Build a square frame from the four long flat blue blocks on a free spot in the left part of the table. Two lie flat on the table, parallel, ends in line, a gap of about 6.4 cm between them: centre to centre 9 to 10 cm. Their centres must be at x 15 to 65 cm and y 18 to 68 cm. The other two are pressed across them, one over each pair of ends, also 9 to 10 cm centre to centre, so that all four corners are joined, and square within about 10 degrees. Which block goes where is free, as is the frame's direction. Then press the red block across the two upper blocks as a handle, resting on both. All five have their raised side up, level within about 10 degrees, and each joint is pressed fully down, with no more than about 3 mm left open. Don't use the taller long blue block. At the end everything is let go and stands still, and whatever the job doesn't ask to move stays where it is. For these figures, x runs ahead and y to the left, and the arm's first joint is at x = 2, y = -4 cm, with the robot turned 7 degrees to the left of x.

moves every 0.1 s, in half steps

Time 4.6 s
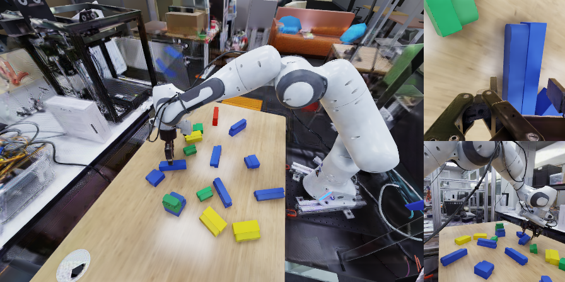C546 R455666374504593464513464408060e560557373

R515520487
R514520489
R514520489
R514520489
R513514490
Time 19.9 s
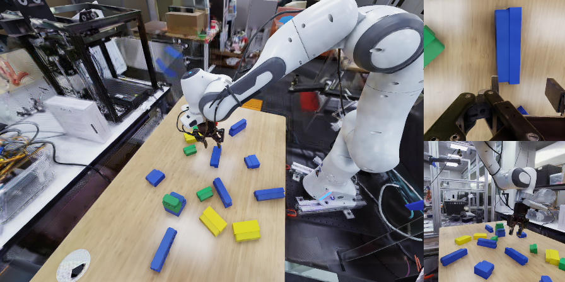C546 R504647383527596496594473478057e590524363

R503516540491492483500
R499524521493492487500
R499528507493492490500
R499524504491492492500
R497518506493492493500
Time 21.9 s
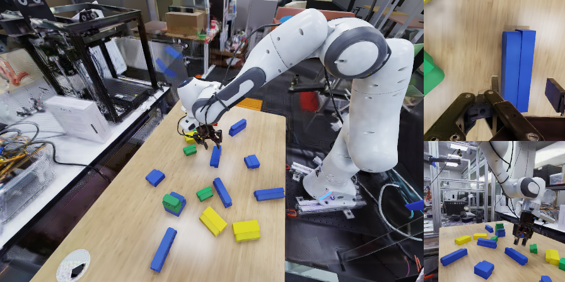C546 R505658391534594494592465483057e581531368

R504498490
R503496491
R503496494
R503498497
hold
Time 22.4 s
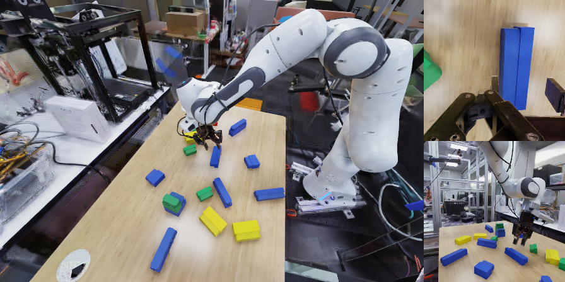C546 R505658390536593493592464484057e580532368

hold
hold
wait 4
R508520497
R514536497
R518548496
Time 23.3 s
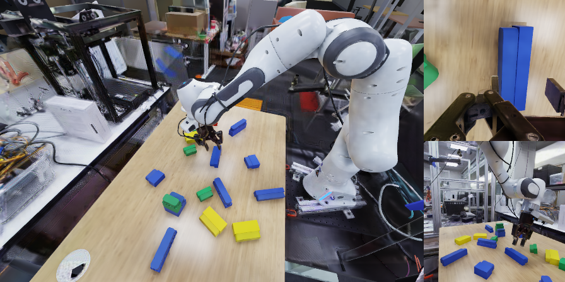C546 R506659389537593492591463483057e580532369

R513542498
R508540500
R504536501503500506500
R504534501503500506500
R504532501503500506500
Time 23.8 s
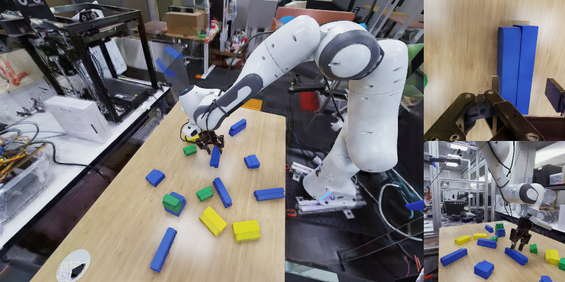C546 R508664388538592492591462484057e579533369

R506530503503500506500
R504528504503500506500
R504528504503500506500
R503526506504500504500
R501520504504500504500
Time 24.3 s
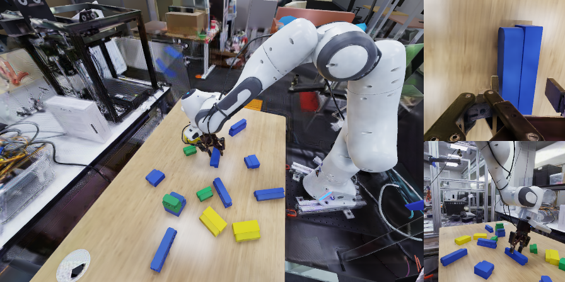C546 R510668388538592491591461484057e578534370

R499516504504500504500
R497512506506500506500
R497510506504500507500
R497510506506500506500
R500510506504500504500
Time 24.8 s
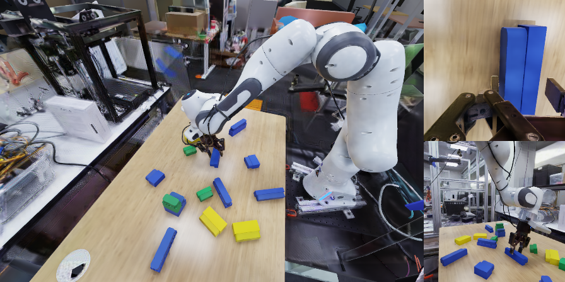C546 R509669388537593492591462484057e578534370

R501508504
R501504504
R500500506
R500498506
R501496504
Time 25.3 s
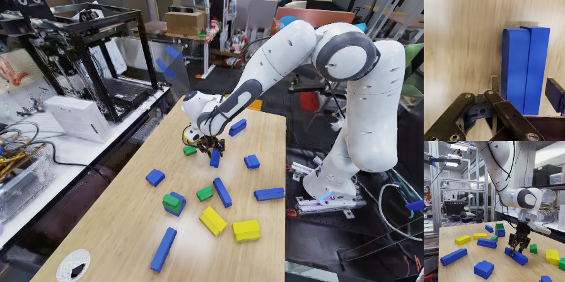C546 R509670388536593493592464483057e578534370

R501496504
R501496501
hold
hold
hold
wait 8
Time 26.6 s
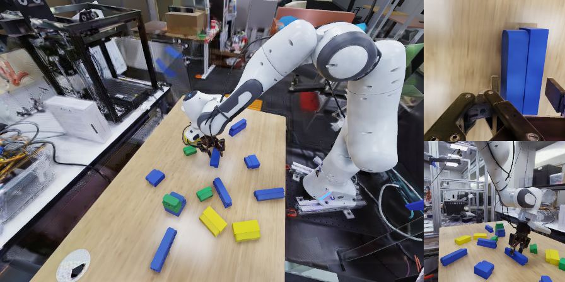C546 R510670389536593493592464483057e578534369

hold
R500500500500500500460
R500500500500500500460
R500500500500500500460
R500500500500500500460
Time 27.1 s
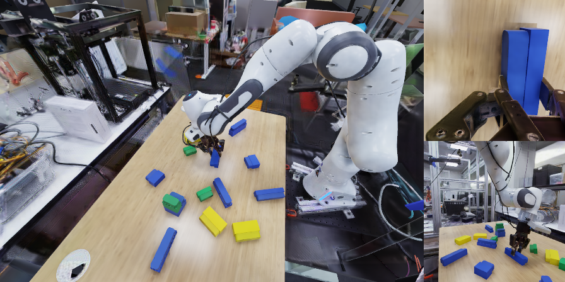C546 R510670389536593493592464483039e578534369

R500500500500500500462
R500500500500500500462
R500500500500500500462
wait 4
R500452500
R500406500
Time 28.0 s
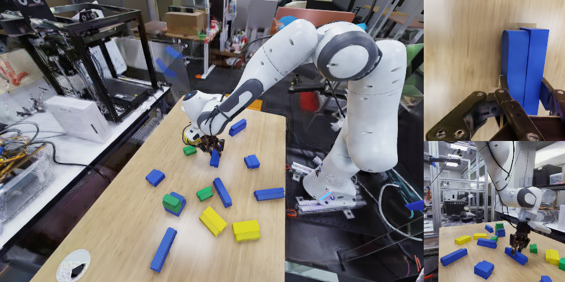C546 R509668389535593493592464483039e579533369

R497366486501500504490
R494342472500500508490
R491374441500502517490
R491416412500504523490
R494454395500504525490
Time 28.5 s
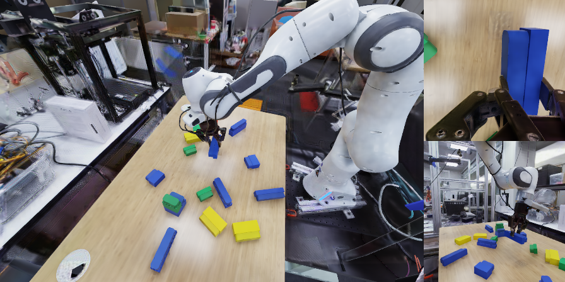C546 R507646383528596496594472482039e591524363

R495484417500504520490
R491498418500504523490
R485504418502506527490
R480504410503506531490
R485502424500504525490
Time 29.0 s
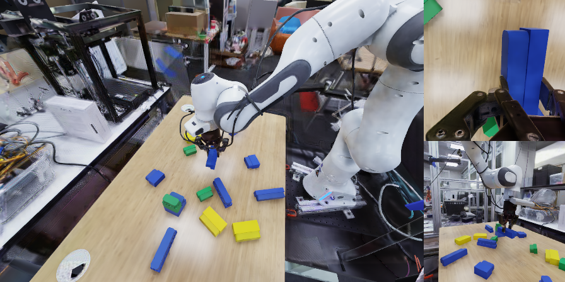C546 R505645369515599499597485481039e598520358

R485498418502504527490
R481496417502506530490
R478496408503506531490
R485496424502506524490
R485496424503504525490
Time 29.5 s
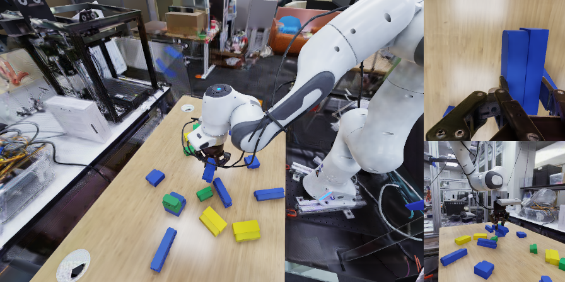C546 R502645352498600501598502478039e604517353

R480496424504504527490
R477496415506504531490
R483496429504504524490
R483496427506504525490
R480494424506504528490
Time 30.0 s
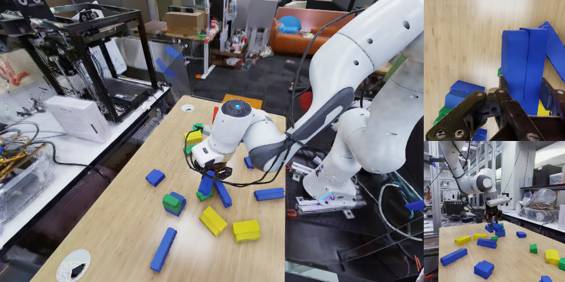C546 R499645338482598505596518477039e607516350

R474494412506504531490
R480496427503504523490
R478496422502504524490
R474496421503504525490
R470498408504504530490
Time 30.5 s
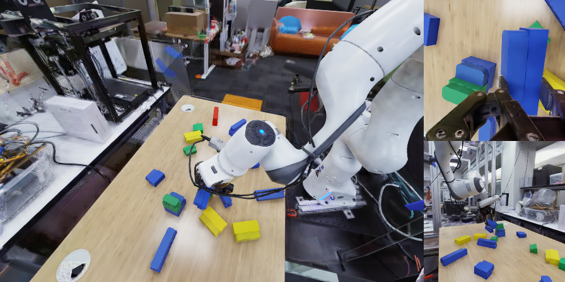C546 R496644325466593511591536477039e607517348

R474504421500504523490
R468506415500504523490
R460506413502504524490
R453504400502504527490
R456506420502504521490
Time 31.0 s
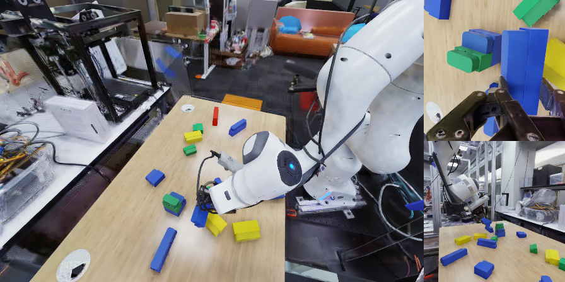C546 R495643310451586513583550478039e604518345

R454506418504506521490
R450504417507506524490
R448504404507508527490
R454504418506506523490
R454510415506506523490
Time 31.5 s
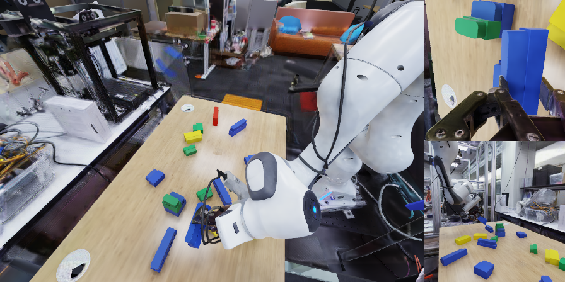C546 R492643296440578518575563479039e599520341

R451514413506506525490
R450520403506506528490
R457520418504506521490
R461546431503506517490
R461568445503506514490
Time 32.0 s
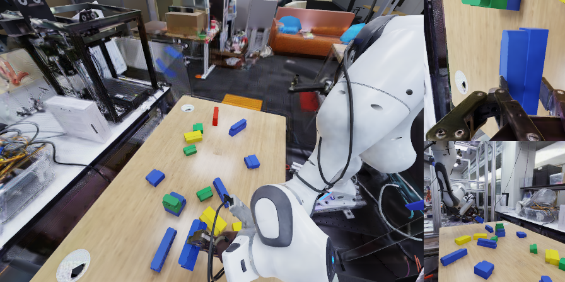C546 R489646284430568522565573480039e592524335

R463584452502504513490
R466576461500504508490
R469572469500504506490
R470562479
R473556485
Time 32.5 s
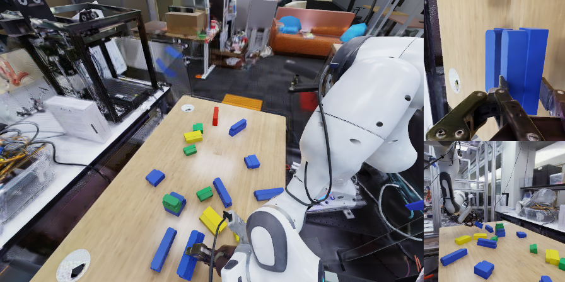C546 R488658280428565523562576481039e584531330

R476550487
R476546487
R477538489
R477534489
R479532490
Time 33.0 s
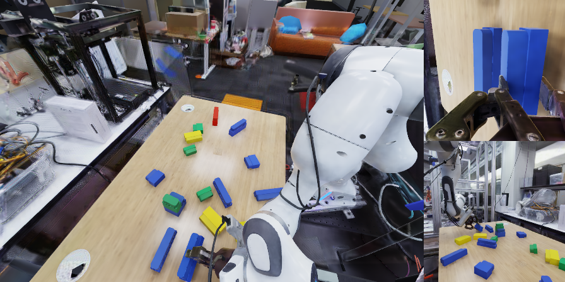C546 R487664279428565523562576481039e580535329

R479530490
R479532490
R479526490
R479522490
R480516492
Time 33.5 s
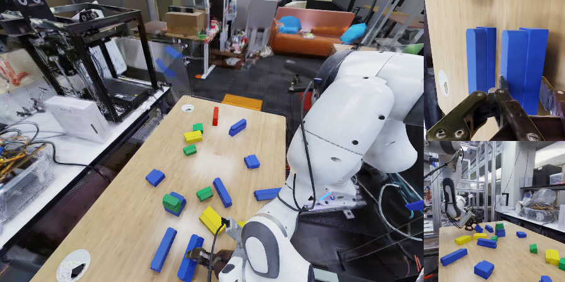C546 R487666279428565523562576481039e578536328

R479512493
R479510493
R480510492
R483512492
R489510494
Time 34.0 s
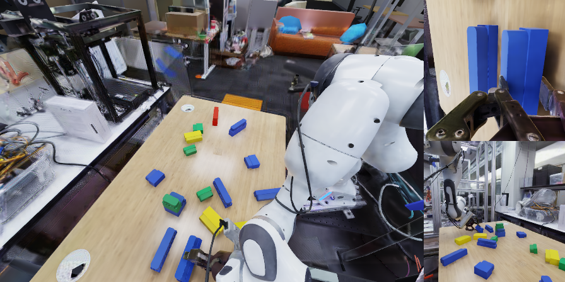C546 R485667278427564524561577480039e577538327

R494508497
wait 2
R501496501
R501496501
R503496503
R503496503
R501496501
R503496503
R501496501
R503496503
R503496503
R503496503
R503496503
R503496503
R503498503
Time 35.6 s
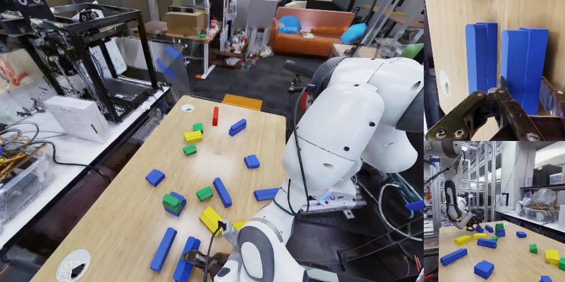C546 R484668278427564524561577480038e576539327

R504498501
R504500501
R504500501
hold
hold
hold
